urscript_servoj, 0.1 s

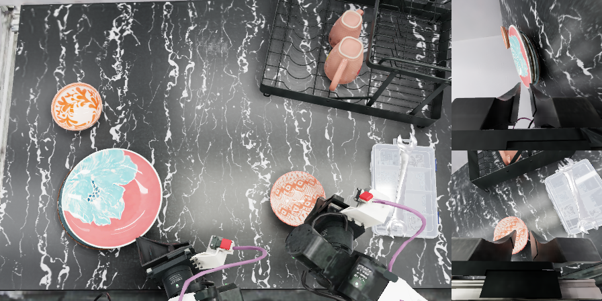R joints 53 67 36 -29 53 71, 244 -171 112, 82 -25 -52, -42 -88 -24, 35. L joints -76 94 42 -61 -64 -26, 173 197 87, 83 37 -42, -37 -20 -91, 20. Camera 123 39 1025, 25 0 -97, -1 -100 0
servoj([0.9234, 1.1709, 0.6359, -0.5140, 0.9269, 1.2333]) # right
rq_move(157) # right
servoj([-1.3291, 1.6343, 0.7338, -1.0688, -1.1226, -0.4532]) # left
rq_move(198) # left

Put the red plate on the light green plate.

rq_move(159) # right
servoj([-1.4133, 1.6904, 0.7804, -1.2337, -0.9633, -0.6724]) # left
rq_move(199) # left
